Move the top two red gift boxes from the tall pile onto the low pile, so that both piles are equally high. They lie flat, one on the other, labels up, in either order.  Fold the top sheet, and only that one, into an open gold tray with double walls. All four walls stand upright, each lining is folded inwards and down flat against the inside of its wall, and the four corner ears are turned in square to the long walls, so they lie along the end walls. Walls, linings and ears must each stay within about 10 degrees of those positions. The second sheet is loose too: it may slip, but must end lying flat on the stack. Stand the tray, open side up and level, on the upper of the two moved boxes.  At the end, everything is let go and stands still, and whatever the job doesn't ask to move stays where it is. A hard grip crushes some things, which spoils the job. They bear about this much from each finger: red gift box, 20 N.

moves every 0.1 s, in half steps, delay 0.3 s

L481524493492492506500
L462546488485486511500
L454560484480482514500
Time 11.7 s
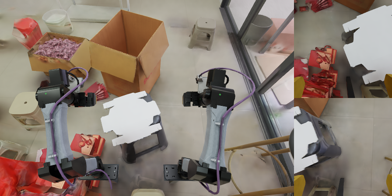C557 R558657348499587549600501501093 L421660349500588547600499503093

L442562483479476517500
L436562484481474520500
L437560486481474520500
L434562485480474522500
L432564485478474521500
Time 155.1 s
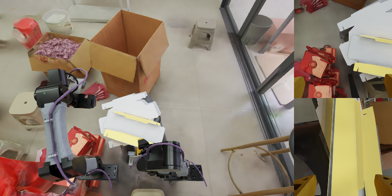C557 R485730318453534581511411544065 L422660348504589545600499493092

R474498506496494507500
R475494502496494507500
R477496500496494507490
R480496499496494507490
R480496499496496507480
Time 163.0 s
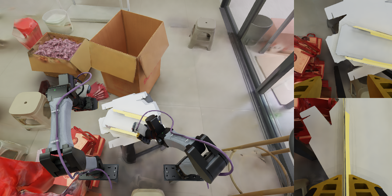C557 R484724329431570519525498597003 L426680350518594530598480503042

R510512478491474496497 L531570524485490469490
R510510476490474498497 L531578518483490469485
R511512474490472498497 L528578519486490467485
R513514474488472497497 L527574515485490469492
R511512474488474497497 L520570511486490474491
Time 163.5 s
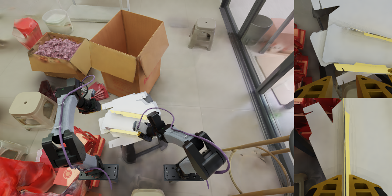C557 R485724330430570513515497599003 L430694354531593520593466511017

R511512472488476497497 L515558508491492477492
R510512469488478499497 L511552505493492480500
R510512469488480499497 L510548502492494482500
R510512469488482499497 L510542501492494483500
R507510471486486499497 L511534499491496485500
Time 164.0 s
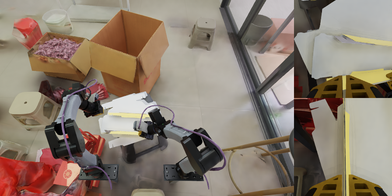C557 R486724331430571506505496600003 L432706356540590515589457518000

R507510473486488499497 L511530497493496486500
R507510473486490499497 L509522496493496488500
R509510473486482499497 L510518492493496488500
R512510478488476499497 L510514494492496490500
R511508488490472498497 L510512492492498490500
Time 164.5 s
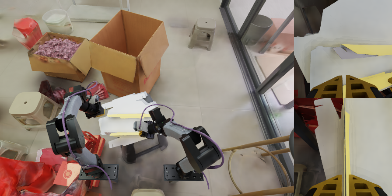C557 R486724331430571502499495600003 L433712357544589515587454520000

R509504490494472500497 L509512490492498490500
R510504486494470500497 L509512490492498490500
R511506482492470500497 L509510490494498492500
R509506480492478498497 L506506491495498495500
R508506475492484498497 L503502495
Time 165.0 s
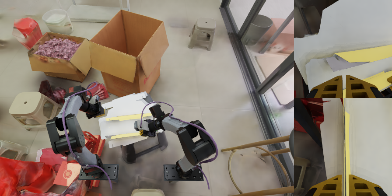C557 R488725332431571492486498599003 L433713357545588515586452520000

R507504473490490499497
R506504477490494499497
R505502481490498499497
R504502483490498499497
R503502486492500500497
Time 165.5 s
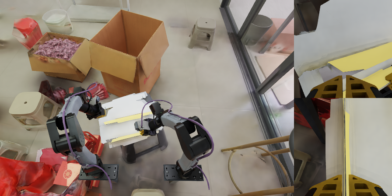C557 R488725332432572485476497597003 L434714356548587514584450522000

R502502490494500500497
R501502494
R501502496
R501502496
hold
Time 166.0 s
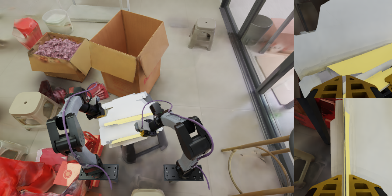C557 R489725330432571482474500597003 L434714356548587514584450522000

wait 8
R502504499 L500530498
R500506500 L503560495
R500506502 L502566499
R500506502 L498558510508500502500
R499504504 L495546521514500503500
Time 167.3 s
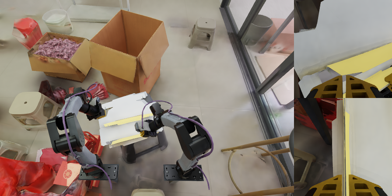C557 R489725329432571481474501597003 L434716355549587511583450523000

R499504504 L502528499516500504500
R499504504 L511516474514500503500
R499502504 L521500456514500503500
R499502504 L528482455519500507500
R499500506 L538476464521502507500
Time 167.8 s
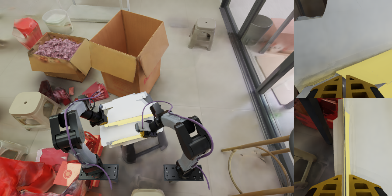C557 R489726329432571481474502597003 L436728349550586507583450526000

R499500506 L550480467519502505500
R499500504 L561486487516502504500
R499498504 L567488503514498503500
L557486519516498504500
L543486525516494504500
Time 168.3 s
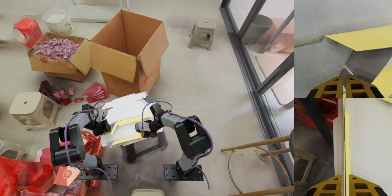C557 R489726329432571481475502597003 L444729335549587507583451526000

L494486515516492504500
L454488501516494504500
L445488496516496504500
L440488483514504503500
L439488470514512503500
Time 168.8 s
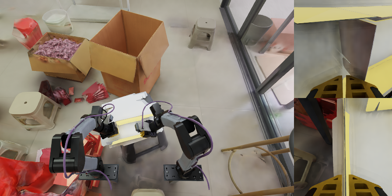C557 R489726329432571481475501597003 L452728332549587508583450526000

L427490461512512503500
L449490466512514503500
L462490453510518502500
L466490438509518504500
L465490435507514504500
